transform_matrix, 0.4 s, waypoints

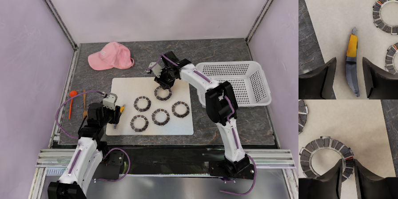R 404 36 53, 15 49 -86, 97 -24 3, 20. L 224 278 58, 79 -19 -58, -24 -97 0, 46. Camera -133 5 945, 44 10 -89, 11 -99 -6
right matrix: 0.193 0.970 0.150 0.404 0.837 -0.242 0.490 0.036 0.511 0.031 -0.859 0.053; gripper: 0.020
left matrix: 0.563 -0.238 0.791 0.224 -0.137 -0.971 -0.195 0.278 0.815 0.002 -0.580 0.058; gripper: 0.046

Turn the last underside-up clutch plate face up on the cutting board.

right matrix: 0.188 0.977 0.102 0.393 0.855 -0.213 0.472 0.032 0.483 -0.002 -0.876 0.040; gripper: 0.000
left matrix: 0.578 -0.242 0.780 0.222 -0.139 -0.970 -0.197 0.277 0.804 0.005 -0.594 0.051
